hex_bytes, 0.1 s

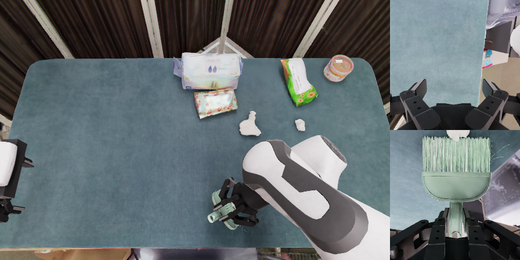R 78 707 50, -59 75 -30, 48 3 -87, 20. L -359 538 88, 1 100 -2, 4 -2 -100, 85. Camera 843, 0 93 38, 100 -1 0

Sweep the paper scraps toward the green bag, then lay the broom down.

88C8127837B77FC7AAFFE800800800800800800002
